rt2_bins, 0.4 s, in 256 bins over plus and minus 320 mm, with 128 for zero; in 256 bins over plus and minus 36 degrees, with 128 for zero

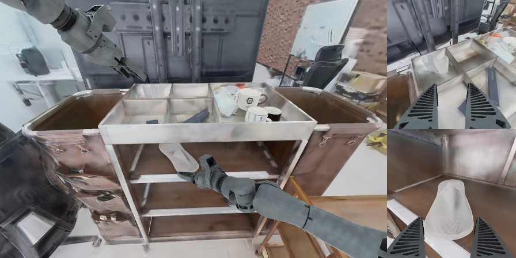R 573 32 160, 72 52 -46, 58 -81 0, 118. L 643 232 580, 64 -30 -70, -42 -91 0, 70. Base. Camera 50 19 745, 83 -1 -56, -1 -100 0

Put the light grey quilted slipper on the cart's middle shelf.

0 128 128 128 128 128 128 91 128 128 128 128 128 128 104 128 128 128
